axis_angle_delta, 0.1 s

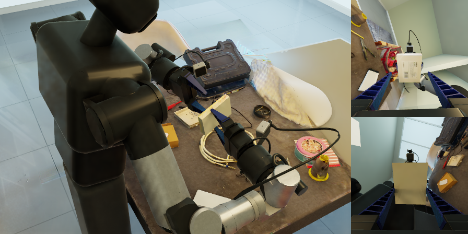R 299 -122 301, 6 99 14, 27 12 -95, 82. L 314 -57 314, 22 -97 -6, -28 -12 95, 103. Camera -250 -803 1019, 40 66 -63, 86 -52 0

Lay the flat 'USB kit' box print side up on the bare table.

right position: 0.0 0.0 0.0; rotation: -0.45 -0.89 -0.02 0.1; gripper: 4.1
left position: 0.3 -1.6 -0.2; rotation: -0.74 -0.58 -0.33 0.1
